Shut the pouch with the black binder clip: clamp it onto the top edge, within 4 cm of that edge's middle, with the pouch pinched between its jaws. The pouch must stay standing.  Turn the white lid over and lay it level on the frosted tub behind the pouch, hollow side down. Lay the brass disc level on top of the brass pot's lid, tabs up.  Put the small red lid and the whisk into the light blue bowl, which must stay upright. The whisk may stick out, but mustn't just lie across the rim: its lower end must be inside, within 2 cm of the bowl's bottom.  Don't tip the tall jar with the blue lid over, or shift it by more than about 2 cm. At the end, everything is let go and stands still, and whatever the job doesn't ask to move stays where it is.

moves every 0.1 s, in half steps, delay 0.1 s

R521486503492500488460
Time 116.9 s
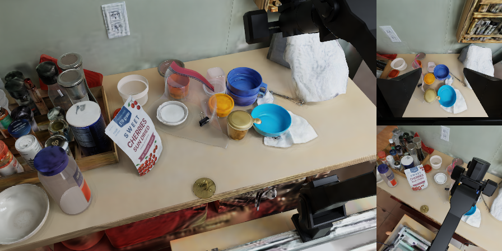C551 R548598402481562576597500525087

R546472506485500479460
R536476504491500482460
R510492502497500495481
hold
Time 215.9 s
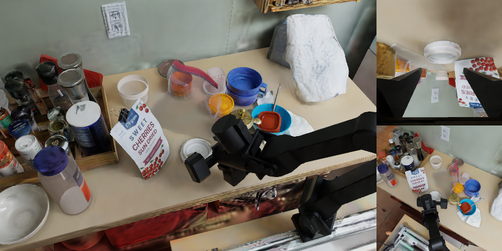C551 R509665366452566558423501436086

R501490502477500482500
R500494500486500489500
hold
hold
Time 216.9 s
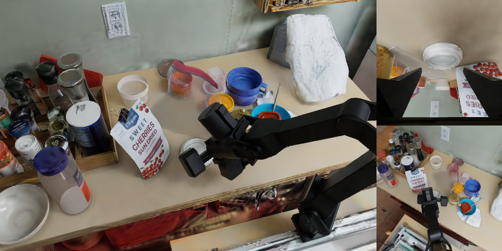C551 R508670368459576550423501436086

R498510501
hold
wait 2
R500500500501500502495
R500500500501500502495
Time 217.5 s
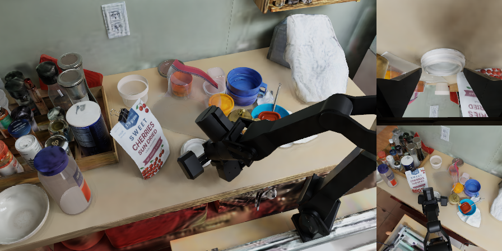C551 R507673369460577549423501436084

R500500500500500500492
R500502500499500498492
R500500500500500500492
R500500500500500500492
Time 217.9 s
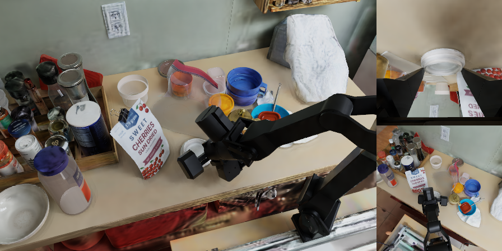C551 R507673369459577549423501436075

R500502500500500500495
R500500500500500500492
R500500500500500500495
R500500500500500500495
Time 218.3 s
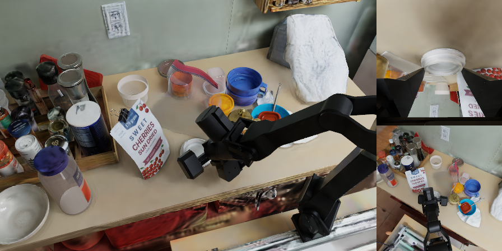C551 R507673369459577549423501436074

R500500500500500500506
R500500500
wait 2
R502470499
R500440500
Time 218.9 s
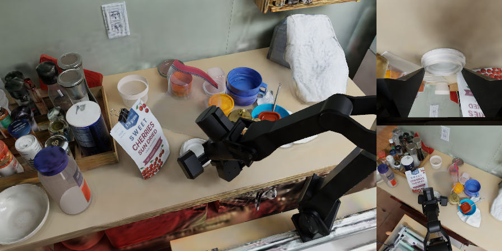C551 R507671369459577549423501436074

R494418514
R490410525
R477414539504500503500
R465424545
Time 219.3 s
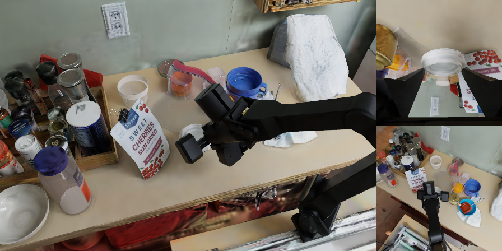C551 R506657372460577549423501436074

R458430553
R456432554501500502500
R452434556
R450438557502500504500
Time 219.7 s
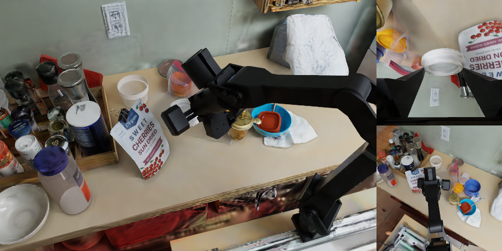C551 R496642384459576550423501436074

R450440557
R448440556
R449442558503502501500
R450442559
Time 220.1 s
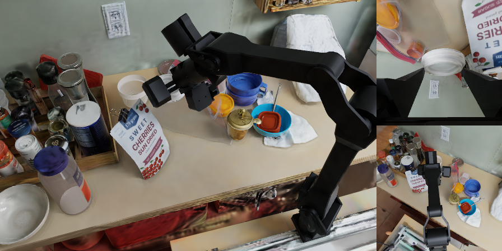C551 R487632394458575551423500436074

R468464534
R490486512
hold
hold
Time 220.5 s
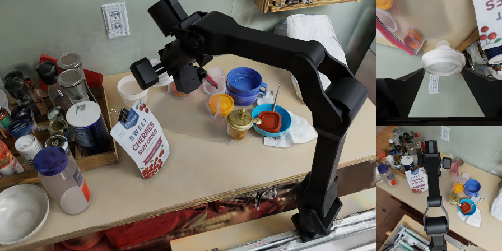C551 R482627400458575551423501437074

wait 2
R488510511502500504500
R457540540505502506500
R429578568510506506500
R417600579511508508500
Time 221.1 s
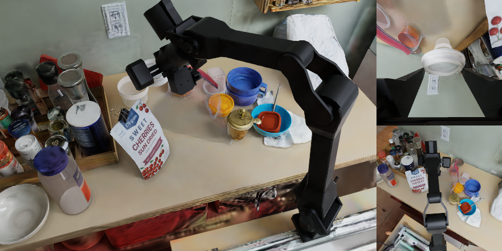C551 R476632404457573554422500437074

R428598570511510508500
R452570547507506505500
R480532519
R496504505
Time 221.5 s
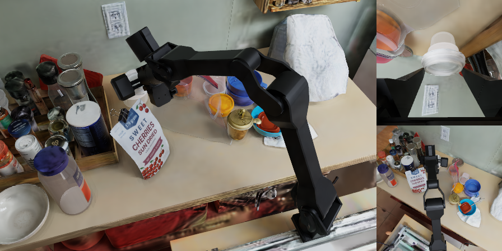C551 R464650416457568560419501441074

hold
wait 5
R496504502497500499500
R487512514494500496500
R478522523489500492500
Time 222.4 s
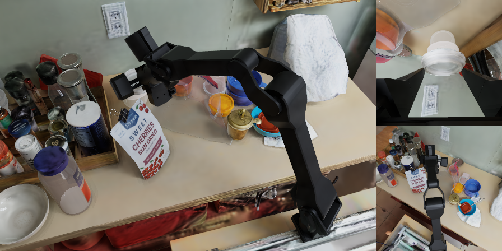C551 R463650416457568559419501441074

R475530526486500489500
R480530522486500489500
R487522514489500492500
R494510505
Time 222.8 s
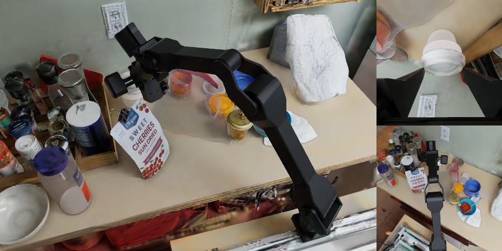C551 R459656421462577552420501441074

hold
hold
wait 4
R500502500500500500514
R500502500500500500513
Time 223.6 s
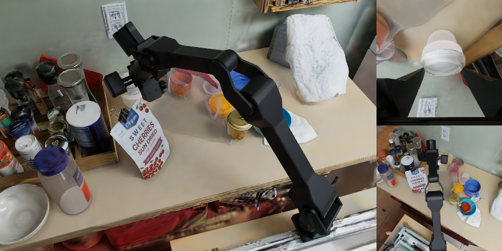C551 R459656421462577552420501441076

R502502499500500500509
R502496499
R511470486
R520444474
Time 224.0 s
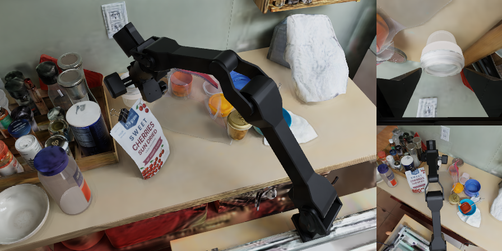C551 R459655420463577551420501441087

R527422464
R527416461
R517450476
R504482491
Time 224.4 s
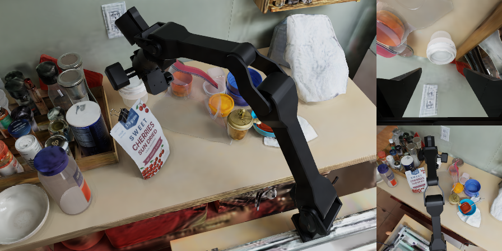C551 R464642414462577552420501441087

hold
hold
hold
hold
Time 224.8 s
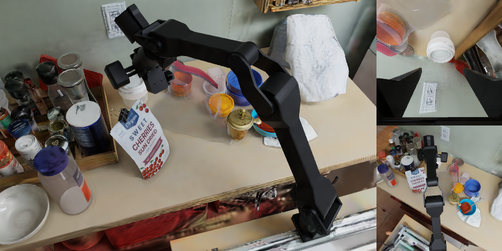C551 R464641414462577552420501440087

hold
hold
hold
hold
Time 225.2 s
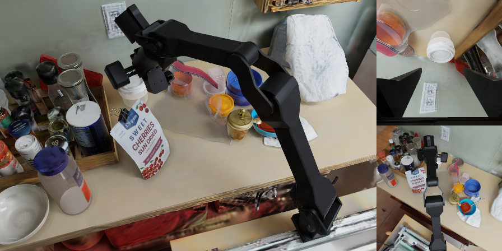C551 R464641414462577552420501441087

hold
hold
hold
hold
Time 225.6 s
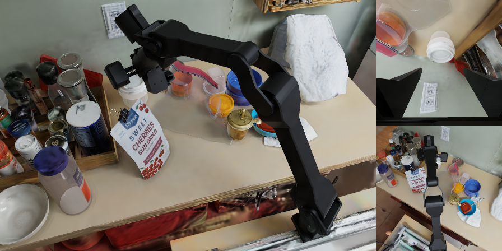C551 R464641414462577552420501441087

hold
hold
hold
hold
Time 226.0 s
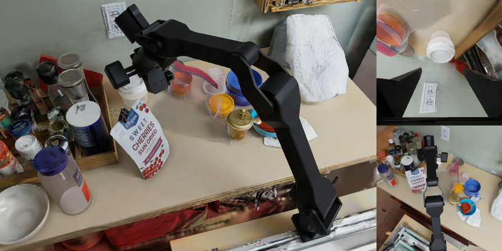C551 R464641414462577552420501441087

done
